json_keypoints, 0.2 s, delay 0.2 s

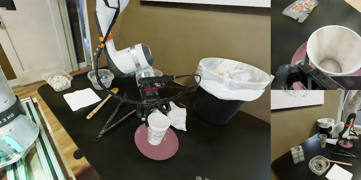R 427 -245 95, -33 -75 -58, -90 43 -3, 83. Camera 90 -447 501, 58 60 -55, 74 -67 6
{"arm": {"points": [467.1, -155.2, 164.4, 473.4, -266.5, 96.5, 380.4, -222.8, 93.9]}}

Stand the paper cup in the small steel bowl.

{"arm": {"points": [451.9, -125.1, 256.2, 464.3, -235.3, 187.3, 368.4, -197.9, 187.2]}}
